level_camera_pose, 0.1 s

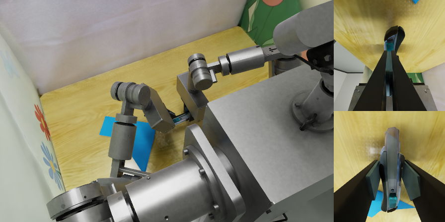R 85 920 573, 0 100 0, 43 0 -90, 33. L 12 875 534, 50 84 23, -42 0 91, 0. Camera 992, 0 84 54, 100 0 0
R521730393500600500543500410033 L503719383550584523458500591000

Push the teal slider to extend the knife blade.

R521730393500600499544499410000 L503719384549584522459500591000
